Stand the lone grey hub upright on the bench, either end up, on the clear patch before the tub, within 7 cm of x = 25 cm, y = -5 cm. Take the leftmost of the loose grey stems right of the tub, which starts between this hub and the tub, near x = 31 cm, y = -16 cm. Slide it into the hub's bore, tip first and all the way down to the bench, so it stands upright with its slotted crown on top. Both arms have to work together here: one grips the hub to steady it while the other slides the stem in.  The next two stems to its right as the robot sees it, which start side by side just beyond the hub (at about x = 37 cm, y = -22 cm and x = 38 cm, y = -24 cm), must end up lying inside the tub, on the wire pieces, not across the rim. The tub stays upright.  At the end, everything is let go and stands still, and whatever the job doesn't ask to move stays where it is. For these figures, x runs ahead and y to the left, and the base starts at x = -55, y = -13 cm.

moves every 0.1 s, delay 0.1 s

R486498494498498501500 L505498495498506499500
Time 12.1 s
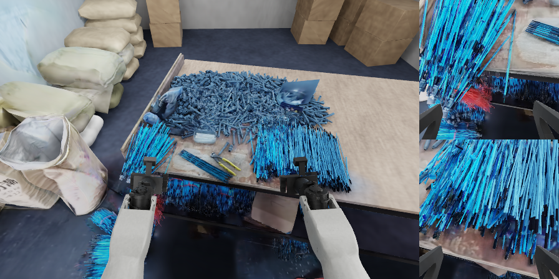C548 R586685366504562578599489504089e581654214 L443684364489562578599516501089e452654213 E500549

R473498486495497502500 L516494492497512498500
R471496487495497502500 L510494491497512500500
R470499485495497503500 L510494490496512500500
R468499484495497503500 L515495489495513499500
R472499485495497502500 L513494490497512499500
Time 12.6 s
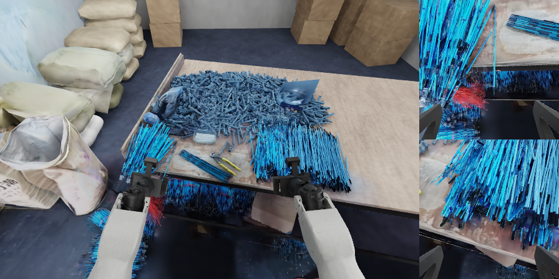C548 R574682360499568573599492509089e579654212 L448682360506567574597513480089e440652211 E500549

R469499485495497503500 L511494490497512499500
R468497485495497503500 L514495488496513499500
R472498486496498503500 L514495490496512499500
R471498486495497503500 L511495491496511499500
R471499485494497502500 L512495491496512499500
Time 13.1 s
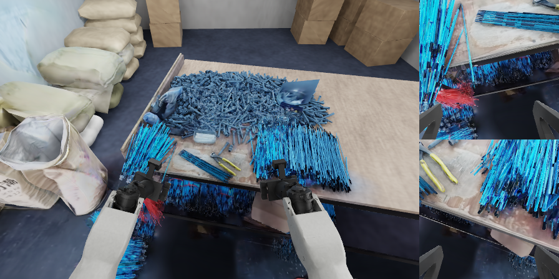C548 R561680354492572569599497515089e576654210 L452681355520571568592510462089e428648211 E500549

R474496486494498502500 L513492491497511499500
R485495490496499501500e557484510 L506487497499507500500
R497496495e560493512 L510486496498509499500e479489507
R510500498499500497500e557498512 L514491493497511498500
R514499501500500496500e541497510 L512495492497511499500
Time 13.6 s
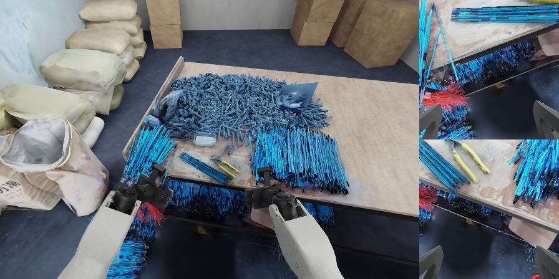C549 R550686346487577563598502518089e582653206 L458684348534574557583505444089e419644210 E500549

R509499502 L506497497498506500500
R502502501 L509497497499506500500
R496503499 L510496497499506499500
R498503499e510500504 L512498495498507499500
R499503500e514499505 L508497496498507499500
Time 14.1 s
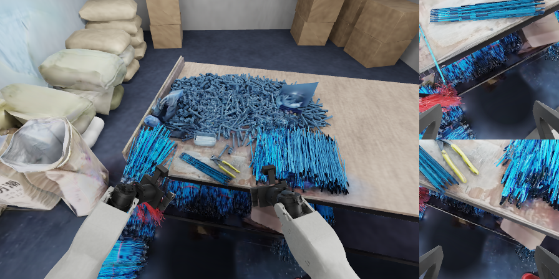C549 R553684347489576564598500518089e592652209 L460683345539576551577503437089e413641212 E500549

R502503500 L508496497499507499500
R508500503 L508496498499506499500
R502501501 L507498499500503499500
R498503499e511499504 L506499500
R497503498e510500504 L505500500e497499503
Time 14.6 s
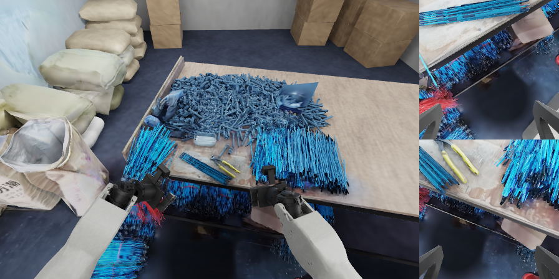C549 R552684347489576564598500518089e594652210 L461682343544577546572501430089e408638214 E500549

R503502501 L505500500e496499503
R503502501 L504500500
R498502499 L503499502
R498502499 L503500501
R499502500 L502501500
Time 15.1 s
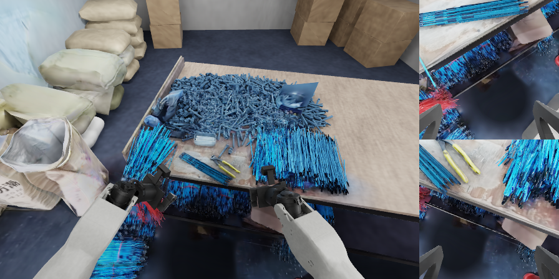C549 R552684347488576564598500518089e596651210 L462681343544577546572500430089e408638214 E500549

hold
L501502500
R500502499 L501502500
R500502499 L500502500
R500502500
R500503500
R499502499
R500502500
hold
B505501499
R500502500 L500502500 B510502499
R500502500 L500502500 B515502499
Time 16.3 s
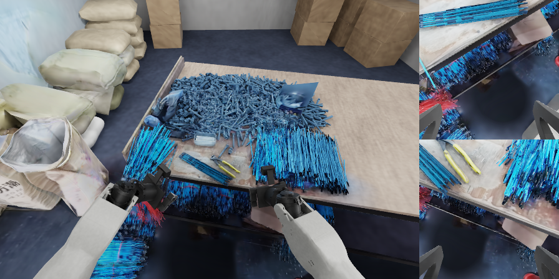C549 R552684347488576564598500518089e596651211 L462681344545577546572500430089e407638215 E500549

B518503500
R500502500 B519503500
R500502500 B519504500
R500502500 B519504500
B519504500
